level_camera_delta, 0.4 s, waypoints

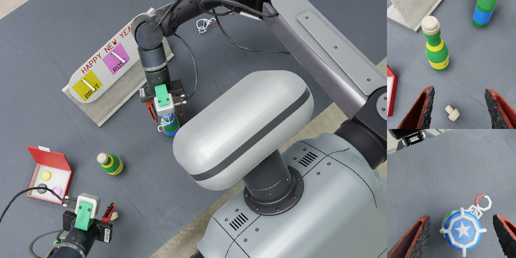R -68 908 264, 16 77 -62, -97 1 -24, 56. L -218 874 30, 19 71 68, 97 0 -26, 46. Camera 1064, 0 97 24, 100 0 0

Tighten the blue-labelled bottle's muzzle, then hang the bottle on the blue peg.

R497472515499501501501 L500500500500500500499
